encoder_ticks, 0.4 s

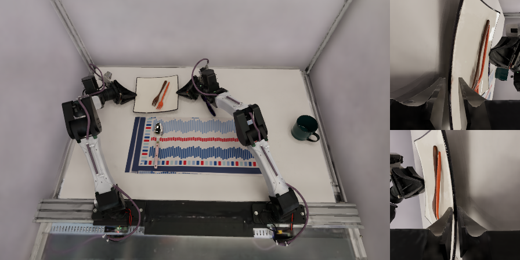R joints 26 159 129 4 -30 63, 565 99 28, 48 78 -39, 0 -45 -89, 6. L joints 18 143 95 14 58 -45, 548 329 21, 59 -71 -38, 6 -43 90, 16. Camera -168 5 942, 49 1 -87, 2 -100 0
2348,3859,3511,2089,1701,2763,6,2251,3673,3124,2209,2711,1541,16

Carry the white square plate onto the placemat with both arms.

2349,3855,3508,2088,1709,2763,0,2251,3673,3122,2205,2706,1543,0
